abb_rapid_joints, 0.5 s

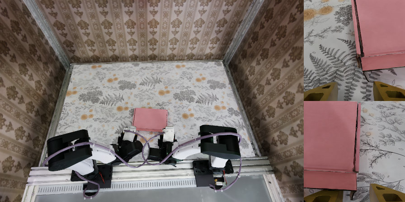R joints 81 100 35 -17 59 77, 183 -86 32, 86 -7 -51, -6 -100 5, 23. L joints -72 86 14 17 -51 -40, 196 120 24, 84 -10 -53, -18 -98 -11, 30. Camera -146 25 935, 52 -3 -86, -5 -100 1
T_ROB_R: MoveAbsJ [80.7,100.0,35.0,-17.2,59.3,77.2], vmax, fine, tool0;
T_ROB_R: g_MoveTo 23.5;
T_ROB_L: MoveAbsJ [-71.9,86.0,13.9,17.0,-50.7,-40.4], vmax, fine, tool0;
T_ROB_L: g_MoveTo 29.9;

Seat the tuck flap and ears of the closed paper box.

T_ROB_R: MoveAbsJ [80.6,100.1,34.8,-16.2,59.0,75.2], vmax, fine, tool0;
T_ROB_R: g_MoveTo 24.4;
T_ROB_L: MoveAbsJ [-71.3,86.1,15.5,18.3,-50.8,-39.2], vmax, fine, tool0;
T_ROB_L: g_MoveTo 28.9;
